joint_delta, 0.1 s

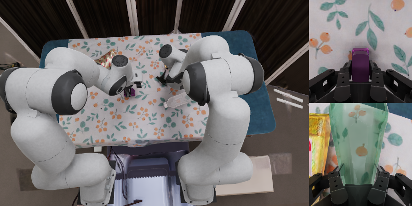R joints 2 30 5 -124 -55 148 78, 561 -223 29, 16 -38 -91, -92 -39 0, 56. L joints 6 20 -20 -142 22 160 5, 444 103 34, 1 1 -100, -100 -9 -1, 30. Camera -31 -43 1077, 36 0 -93, -2 -100 -1

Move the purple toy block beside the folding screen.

R500500500500500500500460 L500521502513503508501470
